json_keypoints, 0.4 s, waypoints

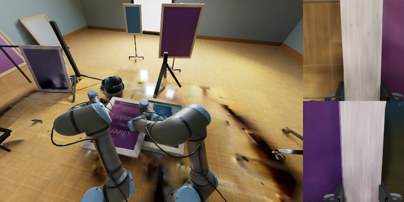R 561 0 179, 0 0 -100, -25 -97 0, 51. L 669 424 180, 0 0 -100, -25 -97 0, 51. Camera -59 -42 1145, 70 -2 -71, -1 -100 2
{"right": {"points": [561.5, 0.2, 298.9, 570.4, 34.1, 178.8, 552.5, -34.4, 179.0]}, "left": {"points": [668.7, 423.9, 300.2, 660.5, 389.5, 180.2, 678.1, 458.4, 180.3]}}

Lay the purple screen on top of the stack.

{"right": {"points": [588.5, -162.5, 297.3, 592.4, -148.3, 177.2, 584.6, -178.2, 177.4]}, "left": {"points": [691.7, 263.2, 301.2, 688.6, 248.4, 181.2, 695.9, 278.1, 181.2]}}
